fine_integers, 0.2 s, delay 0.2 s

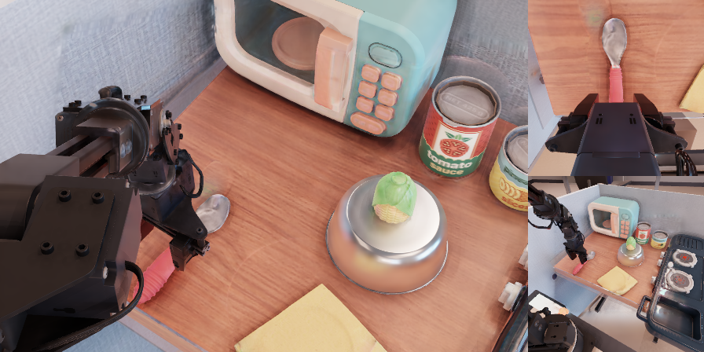R 236 135 51, 0 0 -100, -3 -100 0, 44. Camera 1 -125 613, 49 32 -81, 55 -84 0
23564,13511,5074,31370,-446,-13,4410

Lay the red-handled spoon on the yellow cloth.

23557,13525,2144,31353,-420,-4,4340
